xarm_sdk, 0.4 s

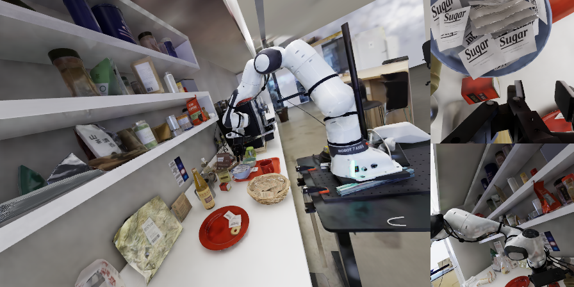R 545 -190 161, 18 43 -88, -82 57 11, 36. Camera 237 763 547, 41 -89 -20, -88 -32 -36
arm.set_servo_cartesian([544.7, -190.5, 160.8, 172.9, 27.2, -128.0])
arm.set_gripper_position(349)

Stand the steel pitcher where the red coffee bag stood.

arm.set_servo_cartesian([612.2, -152.7, 150.9, 180.2, 32.6, -122.6])
arm.set_gripper_position(350)
